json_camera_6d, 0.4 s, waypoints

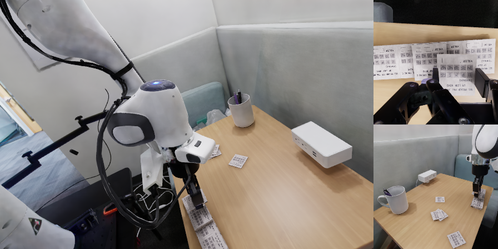R 26 210 548, 25 85 46, -25 -40 88, 50. Camera 503, -37 -79 -49
{"arm": {"position": [0.026, 0.210, 0.548], "rotation": [-0.934, 0.339, -0.111, -0.250, -0.401, 0.881], "gripper": 0.050}}

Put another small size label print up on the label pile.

{"arm": {"position": [0.032, 0.243, 0.523], "rotation": [-0.926, 0.329, -0.187, -0.314, -0.391, 0.865], "gripper": 0.038}}
